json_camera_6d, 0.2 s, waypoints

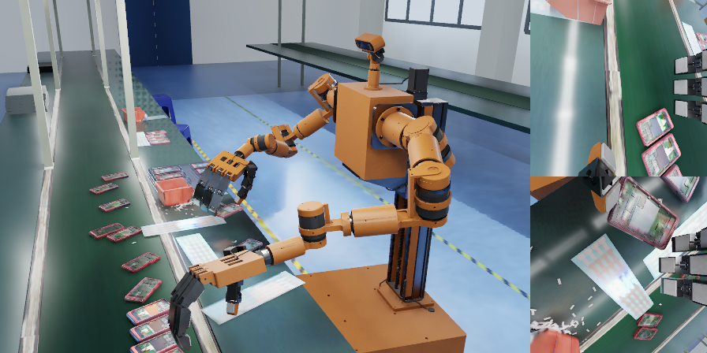R -146 98 1974, -8 83 55, 96 -9 28, 87, tips -126 -36 145, -205 -148 118, -164 -167 127, -139 -192 114. L -106 348 1246, 25 93 27, -32 34 -89, 115, tips -129 40 142, -208 171 112, -183 201 109, -152 225 99. Base. Camera 872, 0 -94 -34
{"right": {"position": [-0.146, 0.098, 1.974], "rotation": [-0.278, -0.547, 0.789, 0.957, -0.088, 0.276], "gripper": 0.087, "thumb": [-0.126, -0.036, 0.145], "index": [-0.205, -0.148, 0.118], "middle": [-0.164, -0.167, 0.127], "ring": [-0.139, -0.192, 0.114]}, "left": {"position": [-0.106, 0.348, 1.246], "rotation": [0.915, -0.136, -0.379, -0.315, 0.342, -0.885], "gripper": 0.115, "thumb": [-0.129, 0.040, 0.142], "index": [-0.208, 0.171, 0.112], "middle": [-0.183, 0.201, 0.109], "ring": [-0.152, 0.225, 0.099]}, "base": [0.000, 0.000, 0.000]}

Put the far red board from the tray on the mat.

{"right": {"position": [-0.137, 0.123, 1.933], "rotation": [-0.286, -0.548, 0.786, 0.955, -0.093, 0.283], "gripper": 0.086, "thumb": [-0.126, -0.036, 0.145], "index": [-0.206, -0.148, 0.118], "middle": [-0.165, -0.167, 0.127], "ring": [-0.138, -0.192, 0.114]}, "left": {"position": [-0.106, 0.348, 1.246], "rotation": [0.916, -0.136, -0.378, -0.315, 0.341, -0.886], "gripper": 0.114, "thumb": [-0.128, 0.041, 0.142], "index": [-0.207, 0.171, 0.112], "middle": [-0.183, 0.202, 0.109], "ring": [-0.153, 0.225, 0.099]}, "base": [0.000, 0.000, 0.000]}
